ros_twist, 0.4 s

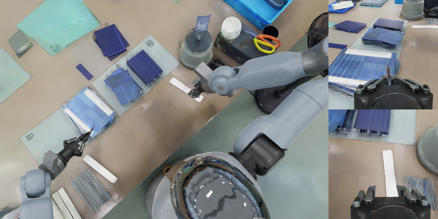R 330 -308 95, 33 7 -94, 18 -98 -1, 46. L 471 172 86, 27 -77 -58, -95 -32 -2, 5. Camera 110 41 1176, 21 -17 -96, -64 -77 0

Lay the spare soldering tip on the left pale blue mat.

right_twist: {linear: {x: -0.004, y: -0.065, z: -0.010}, angular: {x: -0.01, y: 0.02, z: -0.47}}
right_gripper: {position: 0.047}
left_twist: {linear: {x: 0.065, y: 0.132, z: -0.016}, angular: {x: -0.04, y: -0.01, z: 0.35}}
left_gripper: {position: 0.000}
